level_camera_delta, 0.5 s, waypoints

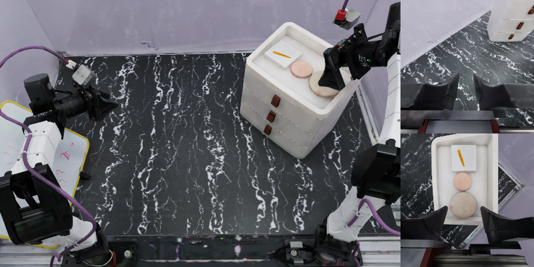R 322 650 571, -49 67 55, 74 -1 67, 90. L -281 749 567, 71 27 65, 68 -2 -74, 40. Camera 950, -3 86 51, 100 3 0

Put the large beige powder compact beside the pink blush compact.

R503453489510496514501 L500500500500500500501
